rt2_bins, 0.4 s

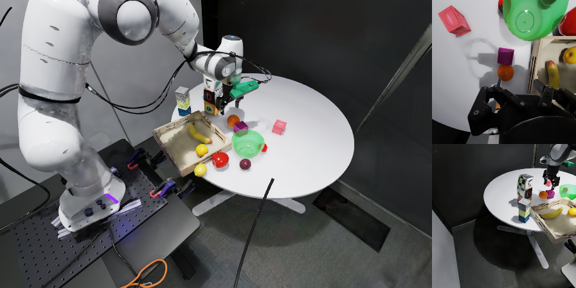R 642 -19 126, 2 -2 -100, -99 14 -2, 88. Camera 55 -542 758, 46 48 -75, 73 -69 0

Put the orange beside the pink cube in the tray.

0 138 127 119 128 128 122 0
